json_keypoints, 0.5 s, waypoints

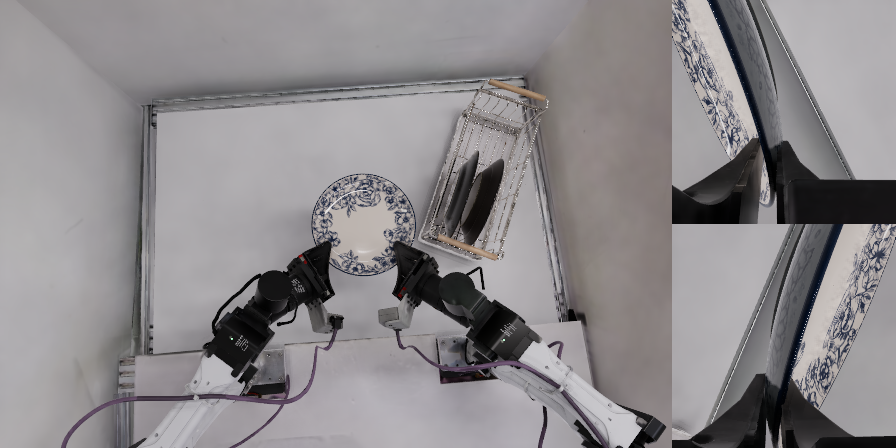R 263 -81 276, 55 65 -53, 34 41 85, 7. L 271 72 279, 43 -74 -52, -27 44 -86, 8. Camera 194 55 1031, 17 -1 -98, -7 -100 0
{"right": {"points": [197.2, -158.8, 339.7, 258.2, -86.4, 264.7, 267.4, -75.2, 288.1]}, "left": {"points": [219.3, 160.7, 341.2, 267.1, 77.8, 267.4, 274.7, 65.6, 291.3]}}

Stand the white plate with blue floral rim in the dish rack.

{"right": {"points": [196.9, -159.1, 340.1, 259.2, -84.7, 268.8, 265.8, -76.5, 285.9]}, "left": {"points": [213.9, 166.8, 342.3, 256.4, 89.8, 256.8, 270.7, 66.7, 299.9]}}
